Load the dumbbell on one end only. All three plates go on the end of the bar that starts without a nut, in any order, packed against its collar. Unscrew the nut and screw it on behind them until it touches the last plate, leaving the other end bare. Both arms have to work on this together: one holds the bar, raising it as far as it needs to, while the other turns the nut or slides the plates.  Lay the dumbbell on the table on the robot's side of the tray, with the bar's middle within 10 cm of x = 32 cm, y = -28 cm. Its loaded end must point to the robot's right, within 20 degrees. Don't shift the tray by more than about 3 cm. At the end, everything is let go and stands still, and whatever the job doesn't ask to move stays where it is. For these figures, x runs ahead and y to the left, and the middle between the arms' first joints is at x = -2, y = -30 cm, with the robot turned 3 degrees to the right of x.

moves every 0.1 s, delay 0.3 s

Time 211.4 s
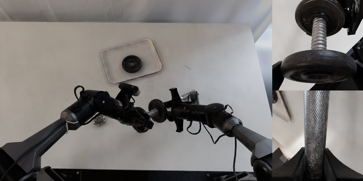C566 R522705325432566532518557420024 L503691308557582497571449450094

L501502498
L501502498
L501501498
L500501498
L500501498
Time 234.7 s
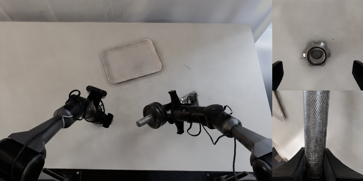C566 R522707323433568530522557421024 L458719320508599512592498461100

R501496505499503502490 L500534505
R500496505499503502490 L501528504
R500496505499503502490 L502522504
R501496505499503502490 L502512504
R501496505499503502490 L502506503
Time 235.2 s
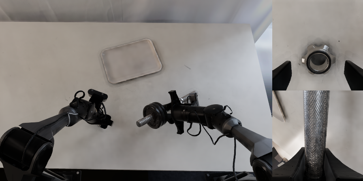C566 R522707323433568530522557421024 L457730320506599510592498461076

R501496505499503502490 L502502502
R500496505499503502490 L502501502
R500496505499503502490 L502501501
R501496505499503502490 L502501501
R501496505499503502490 L501501501
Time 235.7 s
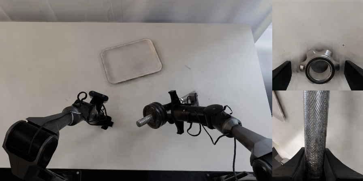C566 R522707323433568530522557421024 L458732321507599511592498461076

R500496505499503502490
R500496505499503502490
R501496505499503502490
R501496505499503502490
R500496505499503502490
R500496505499503502490
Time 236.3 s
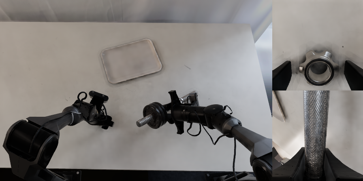C566 R522707323433568530522557421024 L458733321507599512592498462076

R501496505499503502490 L500500500500500500463
R501496505499503502490 L501500500500500500463
R500496505499503502490 L501500500500500500476
R500496505499503502490 L500500500500500500484
R501496505499503502490 L500489500500500500484
R501496505499503502490 L500478500500500500484
R500496505499503502490 L502464499505485491490
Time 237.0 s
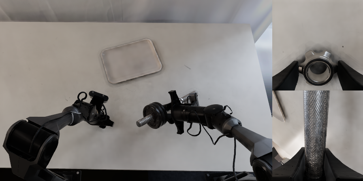C566 R522707323433568529522557421024 L458733321507599512592498462055

R500496505499503502490 L505452501511470482490
R501496505499503502490 L510448499514459473490
R501496505499503502490 L513449496514455468490
R500496505499503502490 L519450492512456463490
R500496505499503502490 L523450490510457460490
R500496505499503502490 L529452486505461456490
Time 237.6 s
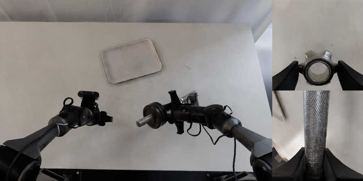C566 R522707323433568529522557421024 L460717318522594528598479496055

R501496505499503502490 L533454484501464453490
R501496505499503502490 L537458481495469452490
R500496505499503502490 L539461479490471451490
R500496505499503502490 L540466479482473452490
R501496505499503502490 L540470479477475453490
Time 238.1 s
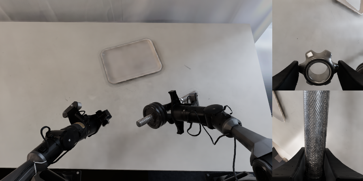C566 R522707323433568529522557421024 L471701311547572551560431541055

R501496505499503502490 L538475482471475457490
R500496505499503502490 L536479485468474460490
R500496505499503502490 L531485491465472464490
R501496505499503502490 L529488496463470466490
R501496505499503502490 L522491501469473473490
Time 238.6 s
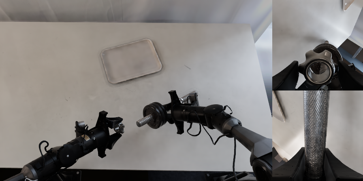C566 R522707323433568529522557421024 L487692301566555551495436576055

R500496505499503502490 L517493504475477479490
R500496505499503502490 L511492504486486487490
R501496505499503502490 L508491503494493493490
R500496505499503502490 L506491502499498496490
R500496505499503502490 L505492501
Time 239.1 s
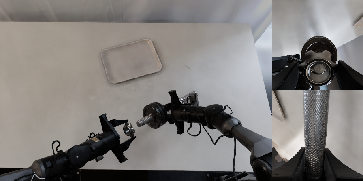C566 R522707323433568529522557421024 L494692301565556552451478584055

R501496505499503502490 L506491501
R500496505499503502490 L505492501
R500496505499503502490 L504493501
R500496505499503502490 L503495501
R500496505499503502490 L502497500
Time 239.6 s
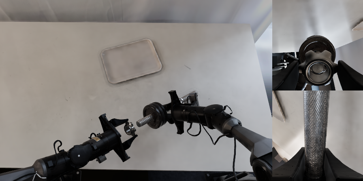C566 R522707323433568529522557421024 L495691301565555553448481583055

R501496505499503502490
R501496505499503502490
R500496505499503502490
R500496505499503502490
R501496505499503502490 L504499503489493492490
